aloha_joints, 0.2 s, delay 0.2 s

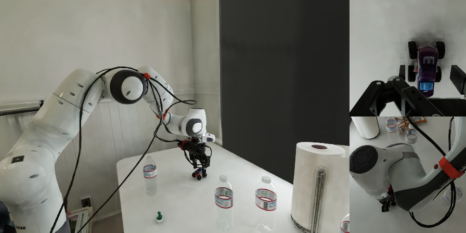R joints 9 38 10 -97 -10 135 12, 646 208 45, 0 0 -100, -22 98 0, 66. Camera 199 -548 521, 38 91 -19, 92 -40 -6
[0.158, 0.672, 0.169, -1.691, -0.172, 2.363, 0.202, 0.75]

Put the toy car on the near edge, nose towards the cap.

[0.161, 0.681, 0.166, -1.681, -0.171, 2.364, 0.217, 0.07]
